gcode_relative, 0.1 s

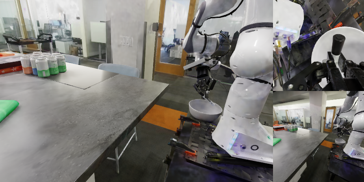R 122 -230 8, -24 62 -74, 74 -38 -55, 15. Camera 151 626 355, 37 -84 -40, -91 -42 5

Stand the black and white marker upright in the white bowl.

G91 G1 X-1.0 Y0.3 Z-0.9 A3.8 B-3.6 C2.2 S0.3
